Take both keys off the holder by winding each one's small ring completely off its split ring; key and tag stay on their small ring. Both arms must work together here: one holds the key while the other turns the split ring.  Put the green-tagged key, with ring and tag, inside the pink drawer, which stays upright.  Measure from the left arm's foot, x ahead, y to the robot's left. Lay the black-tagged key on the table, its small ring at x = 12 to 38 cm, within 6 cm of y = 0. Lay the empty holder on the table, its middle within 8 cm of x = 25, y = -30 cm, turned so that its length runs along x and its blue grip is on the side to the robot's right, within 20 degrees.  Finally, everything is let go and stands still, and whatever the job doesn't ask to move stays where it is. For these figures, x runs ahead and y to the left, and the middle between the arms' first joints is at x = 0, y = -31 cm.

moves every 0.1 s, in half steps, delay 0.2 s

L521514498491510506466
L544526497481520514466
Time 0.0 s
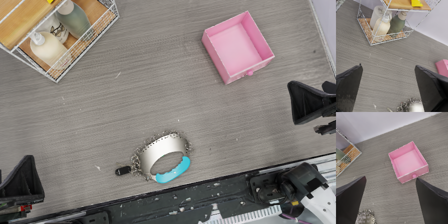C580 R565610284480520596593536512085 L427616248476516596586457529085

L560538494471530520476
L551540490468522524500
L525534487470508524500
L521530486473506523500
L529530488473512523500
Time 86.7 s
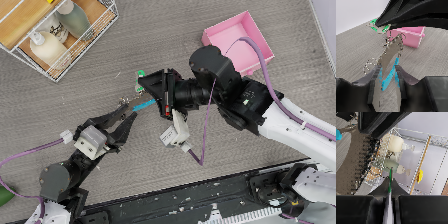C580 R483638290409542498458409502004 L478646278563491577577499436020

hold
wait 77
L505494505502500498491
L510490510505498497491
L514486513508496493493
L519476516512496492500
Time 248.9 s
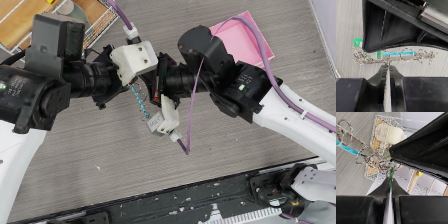C580 R480632297412547504454412508004 L479631289558576529540504409002

R584632538480538451497 L490406451505502485499
R584632536480538451497 L488404450505502485499
R586636537480538449497 L488406450505502485499
R588642537477538446497 L492414451505502485499
R590648537477538446497 L494420452503502484499
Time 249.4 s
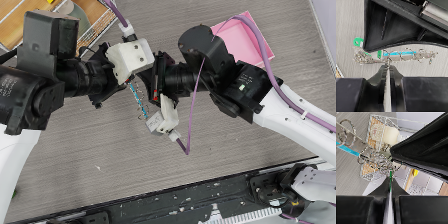C580 R479630297410544504456410505004 L478629289558575530541505409002

R590648537475540446497 L494420452503502484499
R590648537475540446496 L494420452503502484499
R590650537475540444497 L494420452503502484499
R592650538475540444496 L496422452503502484499
R592650538475540444496 L496422452503502484499
R592650538475540444496 L496422452503502484499
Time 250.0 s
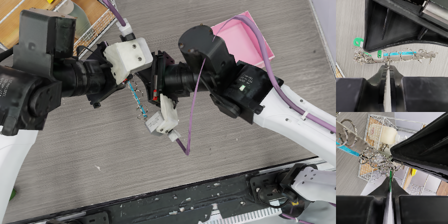C580 R479629297410543504457410504004 L477628289559575530540505409002

R592650538475540444496 L496422452503502484499
R592650538475540444496 L496422452503502484499
R592650538475540444496 L496422452503502484499
R592650538475540444496 L496422452503502486499
R592650538475540444496 L496422452503502486499
R592650538475540444496 L496422452503502484499
R592652538475540444496 L496424452503502486499
R592654538475540444496 L496426452503500486499
R592654538475540444496 L496426452503500486499
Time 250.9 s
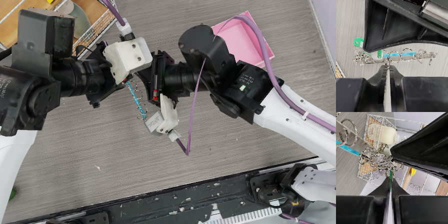C580 R479629297410543504457410504004 L477628289559575530540505409002

R592654538475540444496 L496426452503500486499
R592654538475540444496 L496426452503500486499
R592654538475540444496 L492420449503500486499
R592654538475540444496 L490416449505500485499
R592654538475540444496 L486410448505500485499
R592654538475540444496 L484406448505500485499
R592654538473540443496 L483400447507500485499
R596658539473540443496 L481400447507500485499
R598664539472542441496 L481402447507500485499
R600670539470542438496 L481402445507500487499
R600674539469542436496 L481408445507500487499
R602680540467544436496 L483414445505500487499
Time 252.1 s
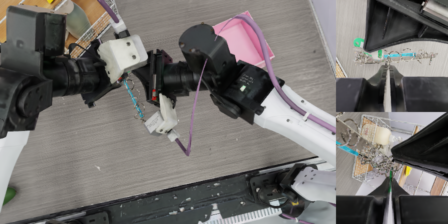C580 R477626297408540504460408501004 L476625289560574531540506409002

R604686540467544434496 L484420448505500487499
R606688541465546433496 L486422448504498489499
R606688541465546433496 L486422448504498489499
R605688543465546433496 L486422448504498489499
R605688543465546433496 L486422448504498489499
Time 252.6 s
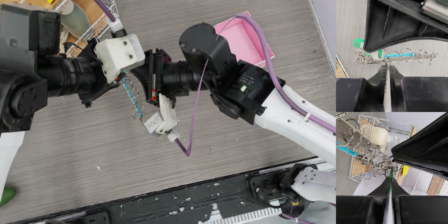C580 R477624296408538503462408500004 L476623289560574531540506408002

R606688541465546433496 L486422448504498489499
R606688541465546433496 L488422438502500488499
R606688541465546433496 L492422431499500485499
R605688543465546433496 L496422422497502485499
R605688543465546433496 L498422414495502485499
R605688543467546434496 L501422408493502484499
R605688543467546434496 L502422402491502484499
R607688545467546434496 L505422401491504484499
R607690547467548432496 L507424397490504481499
R608690549467548432496 L508424393488504481499
R608690549467548432496 L511426390486506481499
R610692552467550432496 L513426390486506481499
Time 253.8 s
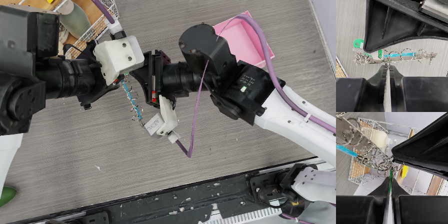C580 R476624295407538501462407500004 L475623288560574530540505408002

R609692554468550430496 L512428394488506481499
R611692556468552430496 L512428396488504481499
R611692556468552430496 L512428396488504481499
R610692558470552430496 L512428396488504481499
R610694558468552430496 L511430398488506481499
R610694558468552430496 L511430398488506481499
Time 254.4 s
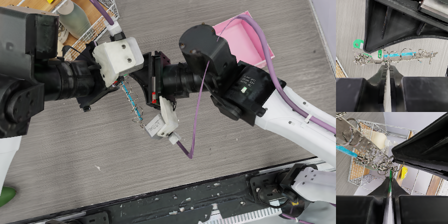C580 R476623294407538500462407500004 L475622287560574530540505408002

R610694558468552430496 L511430398488506481499
R610694558468552430496 L511430398488506481499
R610694558468552430496 L508424393488506481499
R610694558468552430496 L507418389488506481499
R610694558468552430496 L504412386488506481499
R610694560470552430496 L504414386488506479499
R612694562470554430496 L502408384488506479499
R613696567470554428496 L503410388490506479499
R613696567470556428496 L505410391490506479499
R614698569470556428496 L503406388490506478499
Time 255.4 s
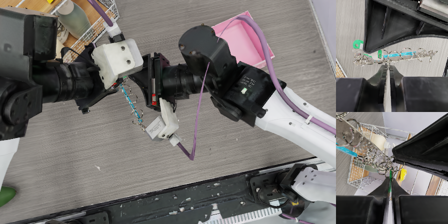C580 R476623293407537498463407499004 L475622286560575529540504408002

R614700571470556428496 L503408388490506478499
R614700571470556428496 L503408390490506478499
R615702573468558428496 L501406388490506478499
R615704573469558426496 L501406388490506478499
R615704573469558426496 L501408388490506478499
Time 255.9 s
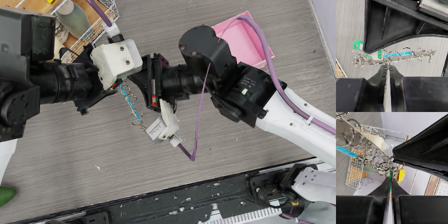C580 R476622292407536497464407498004 L475621285560575529540504408002

R615708573469560426496 L500406385490506478499
R617710576469560426496 L500408385490506478499
R617710576469560424496 L500408385490506478499
R616714578467560424496 L501412388490506478499
R618716578467560424496 L498408383488506477499
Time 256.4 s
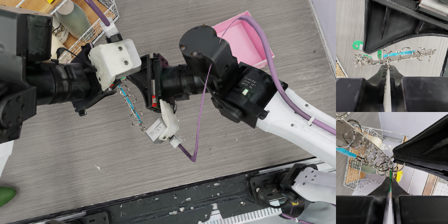C580 R475621292406535496465406497004 L475619284560575529540504408002

R618716578467560424496 L498408383490506478499
R618716578467560424496 L498408385490506478499
R620720579466562421496 L500412385488506477499
R620720579466562421496 L500414385488506477499
R620722581466562421496 L501414388488506477499
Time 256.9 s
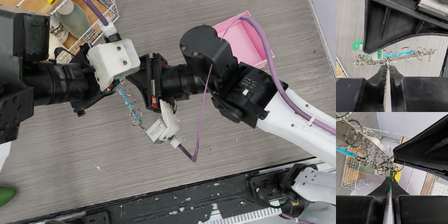C580 R475620291406534496466406496004 L474618284560575529540504408002

R622722581466562421497 L501416388488506477498
R622722581466562421496 L501416388490506478498
R622722581466562421496 L501418390490506478498
R622724581466562421497 L501418390490506479498
R622724581466562421497 L501418390490506479498
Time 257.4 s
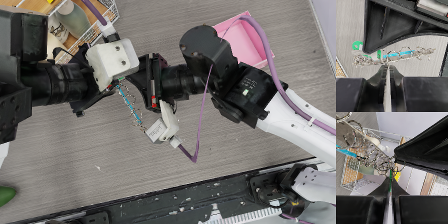C580 R475620291406534496467406496004 L474618284560574529540504408003

R622722581466562421497 L501418390490506479498
R622724581466562421497 L501418390490506479498
R622722581466562421497 L501420390490506479498
R622722581466562421497 L501420390490506479498
R622724581466562421496 L495416397492504480498
R622722581466562421497 L491414406494504480498
R622722581466562421496 L488412414498502481498
R622724581466562421496 L484412419499502484498
R622732579462564418496 L483416425499500485498
R625734577462564418496 L482418429499500485498
R625740577459564416496 L482424431499500485498
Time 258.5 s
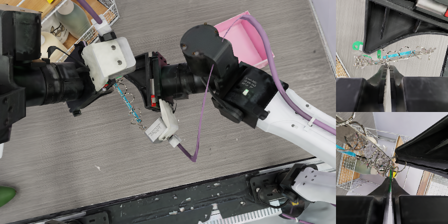C580 R474618292405532496469405494004 L474616284561573530539505408003

R627748576457564413496 L481430437497498487498
R629752576455564413496 L478434440498498489498
R629754576455564413497 L477434446500496490498
R629756576455564411497 L477436444500496490498
R629756576455564411497 L479438443498496489498
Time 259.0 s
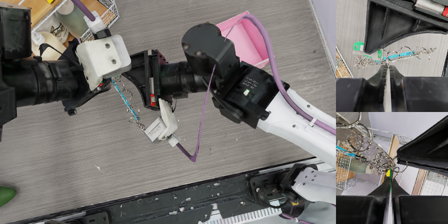C580 R474615292404529497472404492004 L473612284562572531538507408003

R629756576455564411497 L481438443498496489498
R629756576455564411497 L481440443498496491498
R629756576453564410497 L481440443498496491498
R629756576453564410497 L481440443498496491498
R629756576453564410497 L481440443500494490498
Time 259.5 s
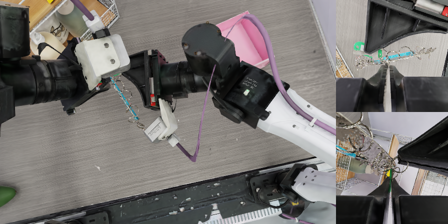C580 R474615292404529497472404492004 L473612284563572531537507408003

R629758576453564410497 L481442443498494489498
R629758576453564410497 L481442443498494489498
R629758576453564410497 L481442443498494489498
R629758576453564410497 L484440450504496482498
R629758576453564410497 L487438456508498473498
R629760576453564410497 L490436461512500464498
R629754574455564413497 L493430466519500459498
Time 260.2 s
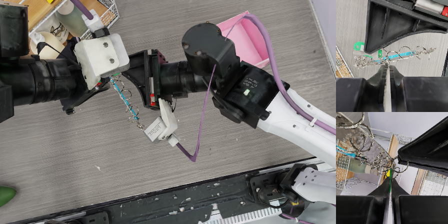C580 R474615292404529497471405492004 L473612284563571531537506407003

R630740572459564416497 L493418464522500466498
R628734572460562418497 L496408469526500465498
R628734572460562418497 L498406473526502463498
R628734570458562418497 L498406471526502465498
R627734566458560418497 L500402469526502463498
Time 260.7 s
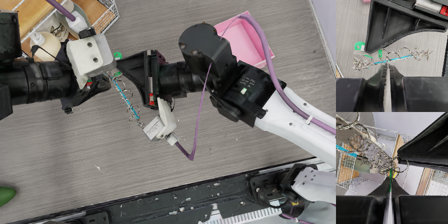C580 R474618293405532498469405494004 L473615285572562530537502407003

R627734566458560418497 L500400469527502461498
R626734563458558420497 L500398469528502455498
R626734563458558420497 L501392467530504453498
R626734563458558420497 L503390468531504451498
R626734563458558420497 L502388470531506451498
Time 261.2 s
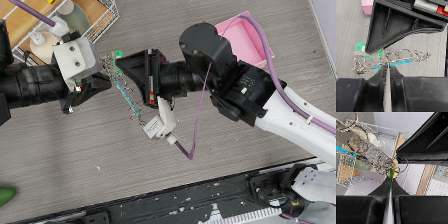C580 R474618294405532499468405494004 L473615286580550533537501407003

R626734563458558420497 L502388470529506459498
R626734563458558420497 L502388470527508469498
R626732563458558420497 L503392468525508477498
R624732561458558420497 L503394466527510479498
R624732561458558420497 L503394466527510479498
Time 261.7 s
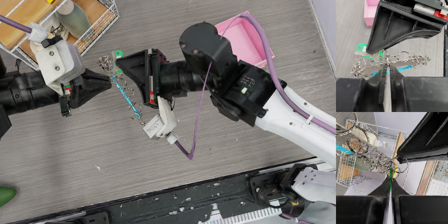C580 R474618294405532499468405494004 L473614286585538536539498408003

R624734561458558420497 L501396465526510481498
R625732559458558420497 L502396464525510481498
R625732559458556420497 L502398464525508481498
R625732559458556420497 L501398465525508481498
R623732559458556420497 L501398465525508481498
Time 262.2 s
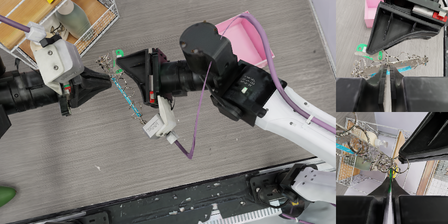C580 R474618294405532500468406494004 L473614286586538536539498408003

R623732559458556420497 L501398465526508483498
R623732559458556420497 L501400465526508483498
R623732559458556420497 L501400465526508483498
R623732559458556420497 L502400470530510476498
R623732559458556420497 L503402474535512469498
R623732557458556420497 L505404478538512465498
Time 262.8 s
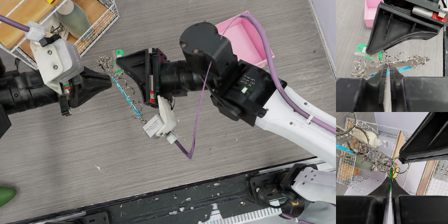C580 R474618294405532500468406494004 L473614286586537536539498408003

R621728556457556421497 L504402480540512464498
R621724556459554424497 L503398486544512464498
R618720553460552426497 L502396490546514465498
R616716551460552426497 L501392488545514471498
R612712548460550428497 L499388485547512473498
